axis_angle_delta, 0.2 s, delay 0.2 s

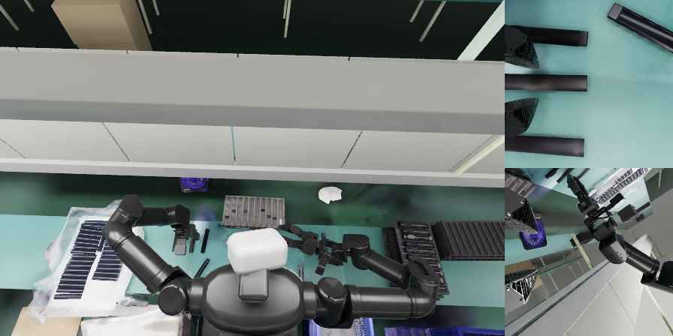R 283 -107 318, 34 94 0, 47 -17 86, 44. L 320 329 31, 0 1 -100, 0 100 1, 36. Camera -83 7 1436, 52 1 -85, 3 -100 1

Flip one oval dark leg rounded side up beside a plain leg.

right rotation: 0.04 -0.98 0.19 0.1; gripper: 4.5
left position: -0.1 -0.2 1.5; gripper: 4.5
